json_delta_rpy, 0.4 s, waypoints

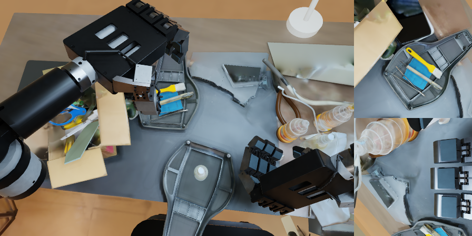R 493 -162 69, 85 -4 -53, 11 -96 25, 24, tips -111 -69 128, -97 -97 126, -72 -114 125, -51 -134 119. L 589 138 195, -19 15 -97, 98 9 -18, 114, tips -113 44 143, -159 172 128, -135 195 128, -108 213 121. Camera 387 39 613, 31 10 -95, 8 -99 -8

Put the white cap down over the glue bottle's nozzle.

{"right": {"position": {"x": -2.7, "y": -5.5, "z": -19.6}, "rotation": {"roll": -0.6, "pitch": 0.3, "yaw": 0.2}, "grip": 0.20, "thumb": {"thumb_x": 0.1, "thumb_y": 0.2, "thumb_z": 0.2}, "index": {"index_x": -0.3, "index_y": -0.4, "index_z": 0.1}, "middle": {"middle_x": -0.6, "middle_y": -0.8, "middle_z": 0.3}, "ring": {"ring_x": -0.2, "ring_y": -0.2, "ring_z": 0.1}}, "left": {"position": {"x": 0.5, "y": 2.1, "z": -0.9}, "rotation": {"roll": 0.3, "pitch": 0.0, "yaw": 0.3}, "thumb": {"thumb_x": 0.0, "thumb_y": 0.1, "thumb_z": 0.0}, "index": {"index_x": 0.1, "index_y": -0.1, "index_z": 0.0}, "middle": {"middle_x": 0.1, "middle_y": -0.1, "middle_z": 0.0}, "ring": {"ring_x": 0.1, "ring_y": -0.1, "ring_z": 0.1}}}
